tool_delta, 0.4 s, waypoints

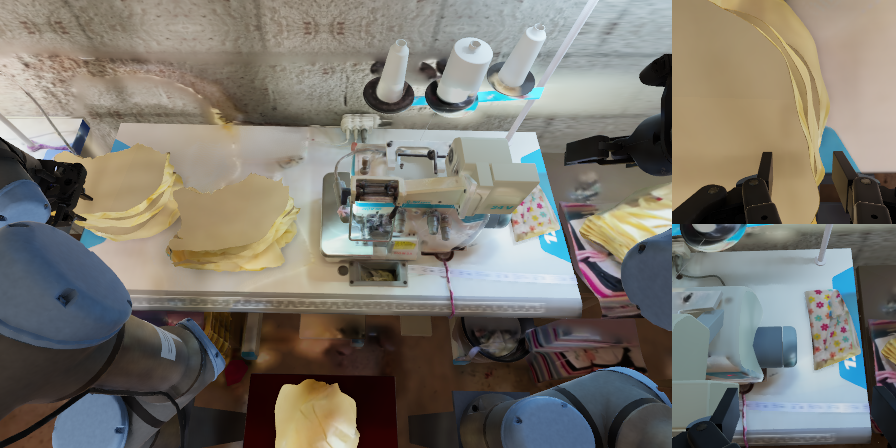R 398 479 355, 1 89 46, 100 0 -3, 87. L -548 763 425, 3 98 17, -12 18 -98, 43. Camera 866, 1 89 45, 100 -1 0

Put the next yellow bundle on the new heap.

R500500500500500500501 L538491444500500499503
